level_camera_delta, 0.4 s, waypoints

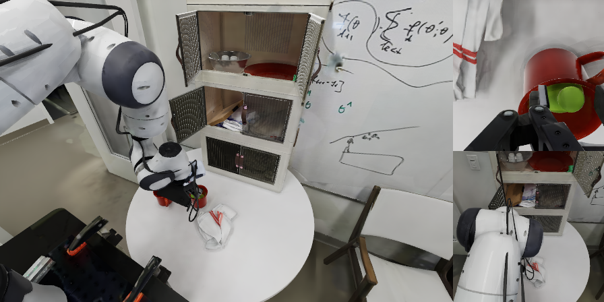R -157 708 568, 9 97 23, -90 -2 43, 42. Camera 821, 0 62 78, 100 0 0

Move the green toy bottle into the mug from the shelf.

R501505501500498498499
